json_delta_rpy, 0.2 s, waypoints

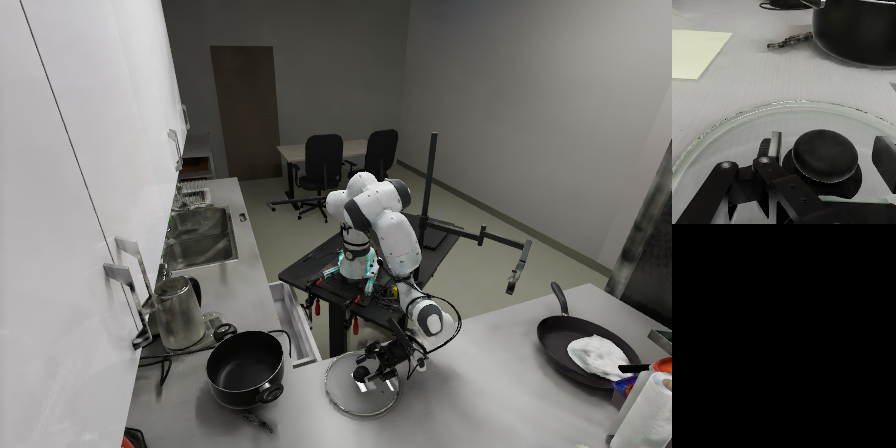R 418 286 52, 77 -55 -31, -58 -81 0, 68. Camera 1088 642 967, -74 -51 -45, -57 82 0

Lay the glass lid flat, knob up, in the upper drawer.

{"arm": {"position": {"x": 0.5, "y": -0.7, "z": 0.0}, "rotation": {"roll": 0.3, "pitch": -0.8, "yaw": 0.3}, "grip": 0.15}}
